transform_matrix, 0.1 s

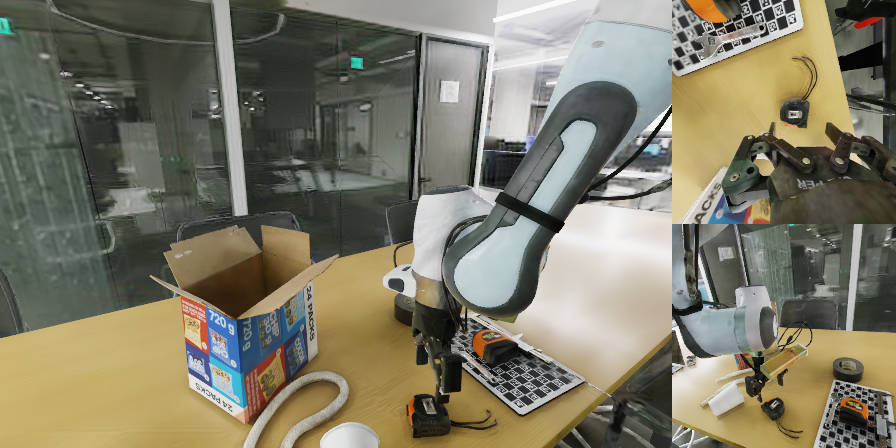R 425 97 93, 0 0 -100, -95 30 0, 88. Camera 58 430 526, 88 -38 -29, -40 -92 -2
matrix: -0.300 -0.954 -0.003 0.425 -0.954 0.300 -0.001 0.097 0.002 0.003 -1.000 0.093; gripper: 0.088

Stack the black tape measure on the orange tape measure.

matrix: -0.309 -0.951 -0.004 0.426 -0.951 0.309 0.000 0.097 0.001 0.004 -1.000 0.083
